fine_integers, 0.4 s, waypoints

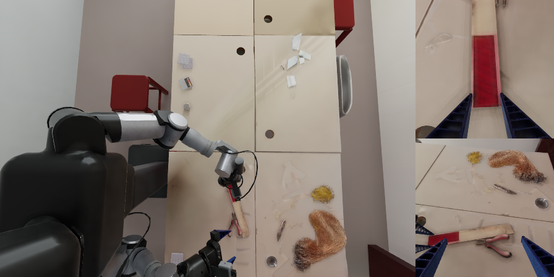R 442 -212 236, 80 14 -59, 18 -98 1, 103. L 467 -17 17, 18 -57 -81, -95 -31 0, 41. Camera 339 168 914, 0 8 -100, 100 2 0
44248,-21209,23647,-27199,-2523,-13875,10340,46723,-1657,1670,21638,-15773,7087,4091

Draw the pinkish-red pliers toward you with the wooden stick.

44248,-21209,23647,-27199,-2523,-13875,10340,43005,-3611,1762,20106,-17393,6608,1992
